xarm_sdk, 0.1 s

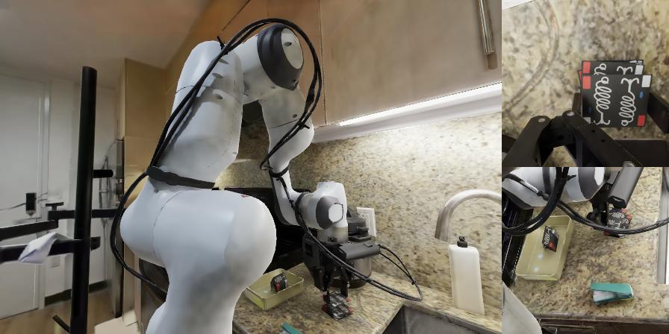R 466 77 41, 0 0 -100, -97 22 0, 64. Camera -100 -287 404, 59 80 6, 81 -59 -4
arm.set_servo_cartesian([466.4, 76.5, 40.8, -179.9, 0.2, -103.0])
arm.set_gripper_position(690)

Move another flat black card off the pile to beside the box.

arm.set_servo_cartesian([441.6, 94.7, 62.1, -180.0, -0.3, -115.4])
arm.set_gripper_position(586)
